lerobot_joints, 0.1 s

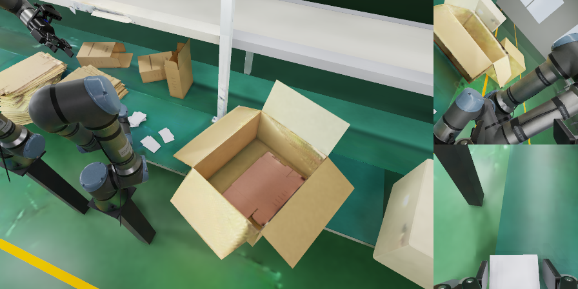R joints -50 -92 -157 -8 111 -55, 264 -104 13, -6 42 -91, 99 14 0, 61. L joints -80 -85 -85 -157 35 100, 329 -19 497, -33 -89 -32, -67 -1 74, 75. Camera -237 -911 1115, 52 22 -83, 38 -92 0
{"right_j1.pos": -49.8, "right_j2.pos": -91.7, "right_j3.pos": -156.6, "right_j4.pos": -7.7, "right_j5.pos": 110.9, "right_j6.pos": -55.4, "right_grip.pos": 70, "left_j1.pos": -79.8, "left_j2.pos": -84.6, "left_j3.pos": -84.8, "left_j4.pos": -157.0, "left_j5.pos": 35.4, "left_j6.pos": 99.8, "left_grip.pos": 85}

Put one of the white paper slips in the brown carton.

{"right_j1.pos": -49.9, "right_j2.pos": -92.0, "right_j3.pos": -156.9, "right_j4.pos": -7.3, "right_j5.pos": 110.9, "right_j6.pos": -55.5, "right_grip.pos": 70, "left_j1.pos": -79.8, "left_j2.pos": -84.6, "left_j3.pos": -84.8, "left_j4.pos": -157.0, "left_j5.pos": 35.4, "left_j6.pos": 99.8, "left_grip.pos": 86}
